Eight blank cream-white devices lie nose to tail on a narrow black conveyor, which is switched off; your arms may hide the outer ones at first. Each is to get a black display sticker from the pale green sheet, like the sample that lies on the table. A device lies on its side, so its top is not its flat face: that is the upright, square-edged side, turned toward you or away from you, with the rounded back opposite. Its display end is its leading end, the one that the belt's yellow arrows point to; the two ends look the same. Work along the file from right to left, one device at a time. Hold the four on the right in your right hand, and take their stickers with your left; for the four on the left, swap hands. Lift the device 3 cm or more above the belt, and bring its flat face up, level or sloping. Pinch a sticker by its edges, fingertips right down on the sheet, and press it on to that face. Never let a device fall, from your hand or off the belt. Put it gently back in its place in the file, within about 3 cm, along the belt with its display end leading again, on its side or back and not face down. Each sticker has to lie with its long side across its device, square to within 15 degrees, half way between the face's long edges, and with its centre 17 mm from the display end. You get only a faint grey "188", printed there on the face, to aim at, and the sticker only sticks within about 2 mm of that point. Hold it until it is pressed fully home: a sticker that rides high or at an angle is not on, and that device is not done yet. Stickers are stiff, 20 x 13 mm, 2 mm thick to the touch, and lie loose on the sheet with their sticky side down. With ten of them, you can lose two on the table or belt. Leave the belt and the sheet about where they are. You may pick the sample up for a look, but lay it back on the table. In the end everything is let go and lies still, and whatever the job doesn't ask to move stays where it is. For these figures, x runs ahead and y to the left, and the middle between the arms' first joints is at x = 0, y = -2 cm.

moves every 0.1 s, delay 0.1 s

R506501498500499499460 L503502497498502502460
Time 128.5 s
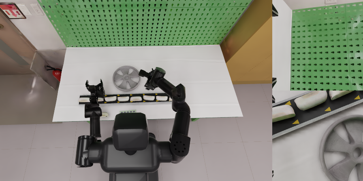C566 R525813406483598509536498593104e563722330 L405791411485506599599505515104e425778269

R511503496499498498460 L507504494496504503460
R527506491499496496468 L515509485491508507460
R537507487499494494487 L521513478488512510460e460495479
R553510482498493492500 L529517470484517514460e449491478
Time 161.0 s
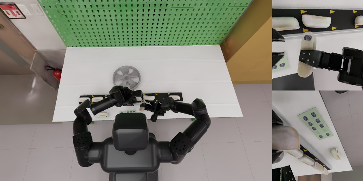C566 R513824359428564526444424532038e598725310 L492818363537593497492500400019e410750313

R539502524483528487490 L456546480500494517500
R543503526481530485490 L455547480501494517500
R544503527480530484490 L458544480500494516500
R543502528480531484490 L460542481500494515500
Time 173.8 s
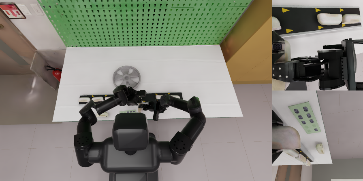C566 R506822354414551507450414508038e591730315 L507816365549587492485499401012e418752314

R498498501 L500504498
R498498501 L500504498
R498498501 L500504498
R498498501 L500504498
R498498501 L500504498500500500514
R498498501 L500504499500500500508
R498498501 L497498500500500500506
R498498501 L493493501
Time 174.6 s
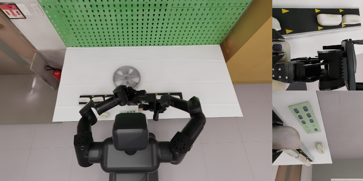C566 R505822354414550507450414508038e590729315 L507816365550587492485500401019e418752314

L490485502
R502502501 L489480503
R504504499 L491482504
R504504499 L493486503
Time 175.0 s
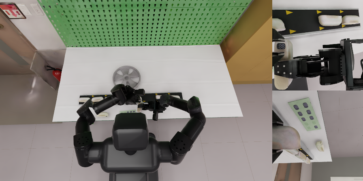C566 R504821354413549507451413507038e590729315 L503810366549587492485499401019e415750315

R503503499 L497493501
R503502500 L499497501
R502501500
hold
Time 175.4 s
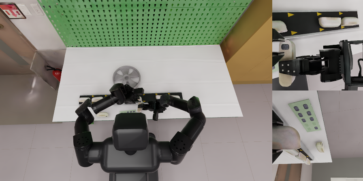C566 R505821354414550507451413508038e590729315 L502809366549587492485500401019e413749315

hold
hold
R501501501498502499490 L496503497500499501500
R503502503496504498490 L492507495500499503500
R506502508492510495490 L482519489500497507500
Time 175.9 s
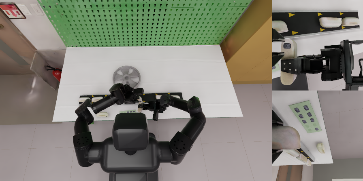C566 R505822355415552508449414511038e591729314 L501809366548587493486499401019e412750314

R508503512490515493490 L474527484501496510500
R510501518487521491490 L466536477501496513500
R513502521484525489490 L462541474501495515500
R516503522482528488490 L458545471500494516500
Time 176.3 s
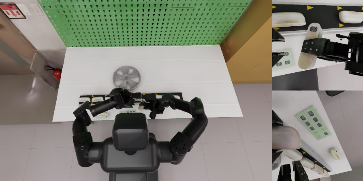C566 R510825361428567519445428543038e594728313 L488822359532595498494500400019e408752311

R517503524481530486490 L457546469500494517500
R516503525479531485490 L458543471500494516500
R514502526479532486490 L462541472500495515500
R510501525480530486490 L468534477500496512500
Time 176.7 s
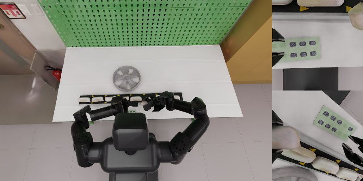C566 R519828371458588523462460583038e592726314 L471838349510599500504500400019e406755306

R507502523481528486490 L474529479500496510500
R504502523483525488490 L483518487500497506500
R502502521485523489490 L492511491499499503500
R500506517488519491490 L497504497
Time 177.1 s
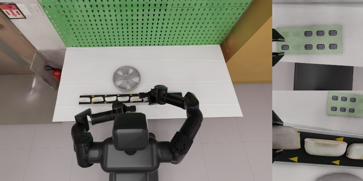C566 R526831380485598510494489599038e581727322 L464846343501600500507500400019e406758303

R497509515490514493490 L498502499
R496515508493508496490
R494518504497504498490
R493520499
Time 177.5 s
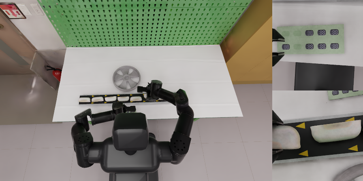C566 R527836384494600502508498600038e569731326 L464846343501600500507500400019e406758303

R494521498
R495519498
R497518498
R496513498
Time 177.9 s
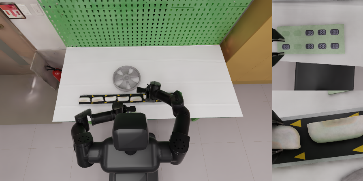C566 R526843384494600502509499600038e564735325 L464846343501600500507500400019e406758303

R497509498
R497504499
R498502500
R498501500
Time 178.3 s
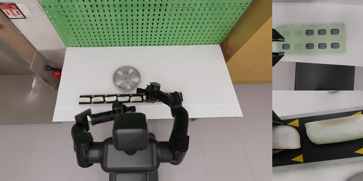C566 R526845384493600502509499600038e563737325 L464846343501600500507500400019e406758303

R498501499
R498501499
R498501499
R498501499
R498501499
R498501499500500500527 L500502500
R498501499499500500527 L500503500
R498501499499500500524 L501505500
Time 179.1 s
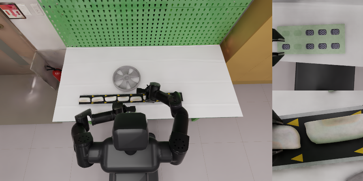C566 R526845384494600501509499600057e562737325 L464847343500600500508500400019e407758303

R499499500500500500508 L501506500500500501500
R500491500 L501508500
R501483500 L501510500
R500474503 L500511499
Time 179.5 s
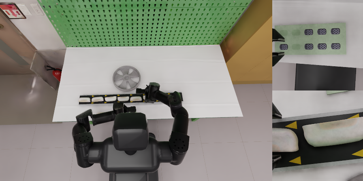C566 R525843383494600501508500600064e564735325 L464850343499600500508500400019e408759302

R498469504501500501500 L500511499
R485473504501498503500 L501509500
R476480505501497503500 L501508500
R463489503500495504500 L501506500
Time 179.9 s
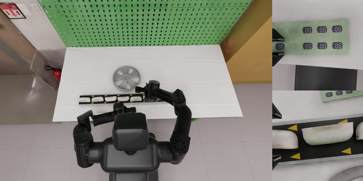C566 R520834383492600501506499600064e565731327 L464854343499600500507500400019e410761302

R452494502500494506500 L501504500
R449496501500494506500
R450498499500494505500
R458499499500495504500
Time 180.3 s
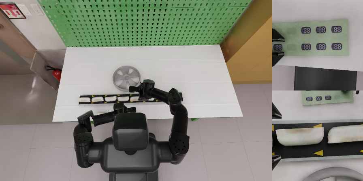C566 R503832383485599500498499600064e558731328 L464855343499600500508500400019e410761301

R466499500500495504500
R482499500499497502500
R492499500
R497499501
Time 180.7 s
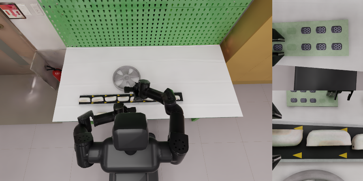C566 R494832383482598499494500600064e552733328 L464855343499600500508500400019e410761301

hold
hold
hold
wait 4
R500503500 L500501499500500500480
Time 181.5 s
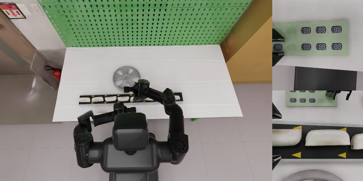C566 R494832383482598499494500600064e551733328 L464855343499600500508500400019e410761301

R500506500 L500501499500500500480
R501512500 L500502497499500500489
R501517500 L500501497499500500488
R501521498 L500499497499500500488
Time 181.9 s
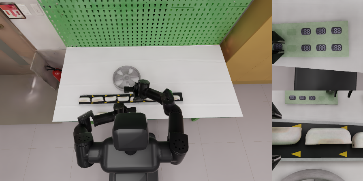C566 R494835384481598499494499600064e549735327 L464854343499600501508501400012e410761301

R499524496 L500498497
R499522496 L500487499500501499490
R499520496 L499475502500501498490
R499513496 L500463509500503493490
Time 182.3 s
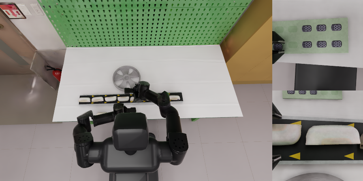C566 R495843384481598499494500600064e544739325 L464850342500600499507499400012e406759301

R498508496 L500457513500504489490
R499503498 L498451518501505485490
R500502499 L499447520500507482490
L497444523500507481490
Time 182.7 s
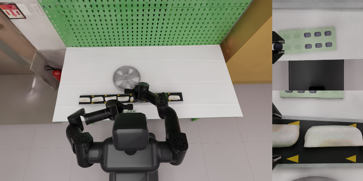C566 R494844383481598499494500600064e542741324 L464833345521598496498496400012e394752300

R501501499e503505497 L496443524501507481490
R501501499e504505497 L496448522501506483490
R501503497 L496453520501505485490
R502502499 L497466515501504489490
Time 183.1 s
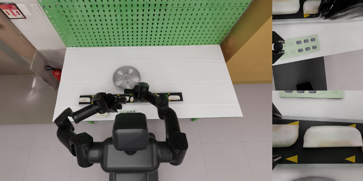C566 R494845383481598498494500600064e542742324 L464813352544589492487498401012e383745297

R502499502 L496477512501502493490
R501499501 L498489506500501497490
L499495504
L500498502
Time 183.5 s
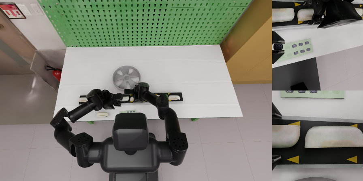C566 R494845383481598499494500600064e542742324 L463808354549587492485499401012e381742296

L500498502
L500498502
L501497501
L500498501
hold
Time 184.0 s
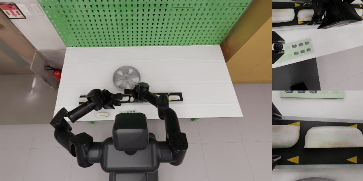C566 R494845383481598499494500600064e542742323 L463808355549587492485500401012e381742296

hold
hold
R500500500501500499460
R500500500501500499460
R500500501500499500460
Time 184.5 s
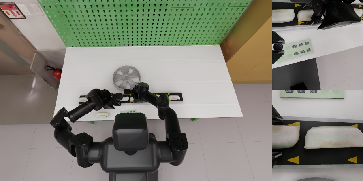C566 R494845383482598499494500600039e542742323 L463808355549587492485500401012e381742296

R501500501500500500462
R500500500501500500462
R498500500500500500462
R501495500
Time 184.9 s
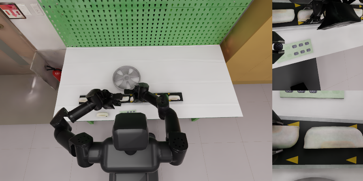C566 R494845383482598499494500600039e543741324 L463808355549587492485500401012e381742296

R499490500
R499478501
R503470503
R504466504499504503490
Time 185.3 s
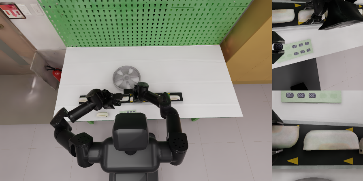C566 R493838382482598498493501600039e548739325 L463808355549587492485500401012e381742296

R505467503498508505490
R508477499495515508490
R509487496492520511490
R513494492488525514490
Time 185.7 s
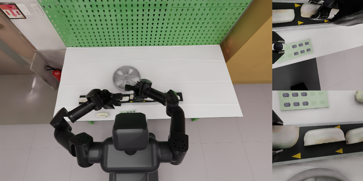C566 R494828381471595495512509599039e558736326 L463808355549587492485500401012e381742296

R513498487485528516490
R515499486484532518490 L505500500
R516500484482535519490 L509500500
R518500481481536520490 L521500500
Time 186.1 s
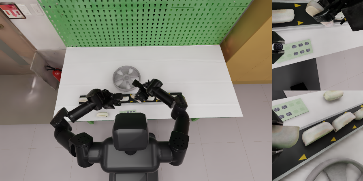C566 R497824378444583494547537580039e569742319 L464807355549587492485500401012e383743298

R518502480481537520490 L530501499
R518503479480536520490 L540500498
R518505477480534519490 L545501498
R516506477482531517490 L547501499
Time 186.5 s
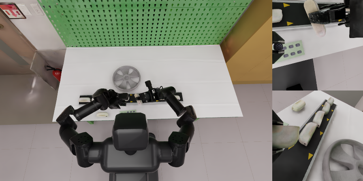C566 R502821374424564510562569536039e581752305 L478807355549587493485500401012e391747303

R513507478484528516490 L547501499
R510507480487523514490 L542500499
R508506482489520511490 L538500499
R506505486492513507490 L525501500
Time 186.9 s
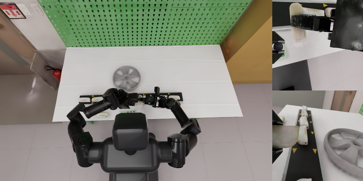C566 R506820370419552528554584500039e586760289 L495807356549587492485500401012e402750308

R504504489495508505490 L517501500500499499490
R502502495497504503490 L507502501
L502502500
L499502500
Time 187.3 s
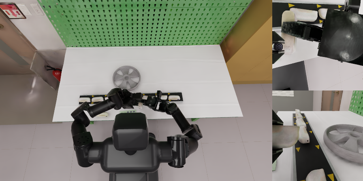C566 R507822367419550530550586492039e588762283 L499807356550586493485500401012e407751310

L500502500
hold
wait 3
L502503499501501500490
L503505498
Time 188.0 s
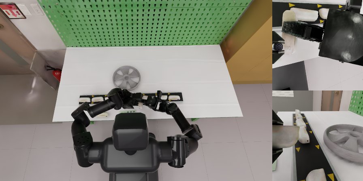C566 R507821367419549531550586492039e588762283 L500808356550586493486501401012e407752310

L506509495501502500490
L509512495501503500490
L509513495
L507512497
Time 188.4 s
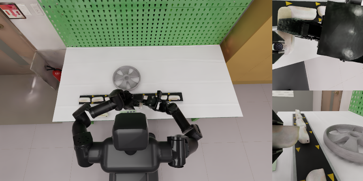C566 R507821368419549531550586492039e588762283 L503812355550587493483502401012e409753310

L506511498
L506510498
L505508497
L504507497
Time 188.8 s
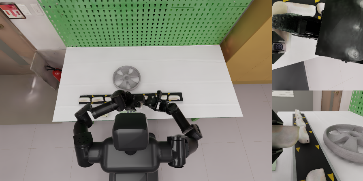C566 R507821368419550531550586492039e588762283 L505816354550587493483502401012e411754309

L503505497
L502505496
R498498500 L501504496
R498498500 L501503496
